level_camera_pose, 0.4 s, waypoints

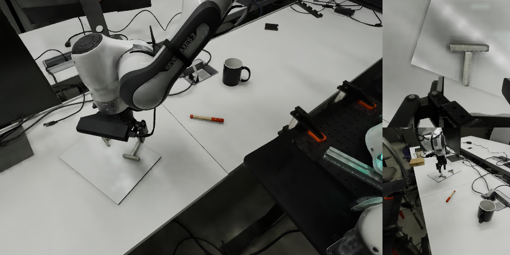R -218 559 411, 0 100 1, -97 0 25, 74. Camera 633, -3 77 63, 100 3 0
R446640353500600501403500525074

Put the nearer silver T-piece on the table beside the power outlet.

R445653350500600500404500529064
